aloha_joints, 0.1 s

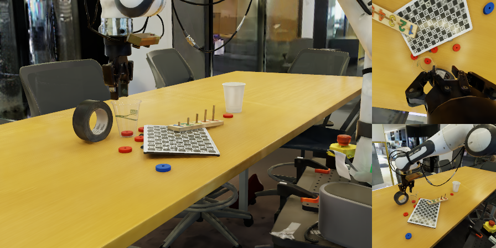R joints 2 32 8 -87 -5 119 5, 697 109 140, 0 0 -100, -12 99 0, 57. Camera -34 1153 349, 43 -87 -23, -90 -44 -2
[0.043, 0.555, 0.140, -1.511, -0.095, 2.084, 0.087, 0.64]

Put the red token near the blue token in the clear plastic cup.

[0.060, 0.462, 0.179, -1.687, -0.107, 2.162, 0.025, 0.65]
